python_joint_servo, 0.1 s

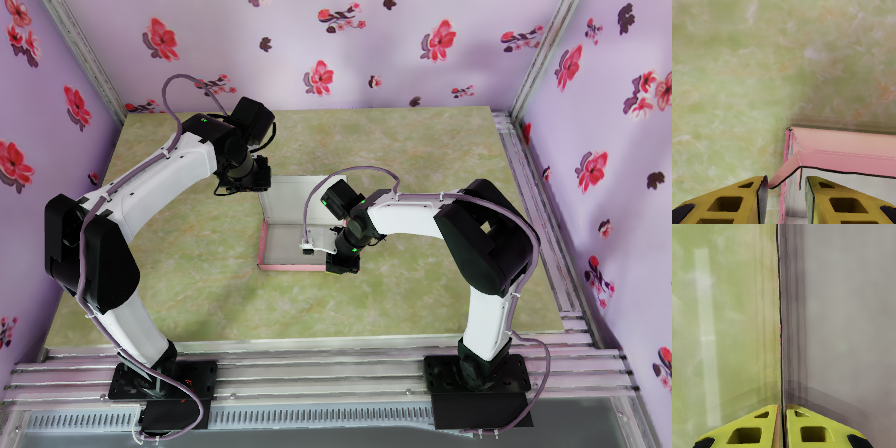R joints 41 104 60 -30 -18 -43, 240 -22 26, -2 41 -91, 100 -4 -4, 1. L joints -30 98 89 -59 -12 -29, 361 138 176, 40 1 -92, 3 -100 0, 20. Camera -181 -34 848, 54 0 -84, -2 -100 -1
right.servo_j([0.722, 1.820, 1.052, -0.527, -0.318, -0.743])
right.gripper.move(0.001)
left.servo_j([-0.517, 1.718, 1.546, -1.032, -0.204, -0.512])
left.gripper.move(0.020)

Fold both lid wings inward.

right.gripper.move(0.000)
left.servo_j([-0.517, 1.722, 1.554, -1.044, -0.199, -0.512])
left.gripper.move(0.014)
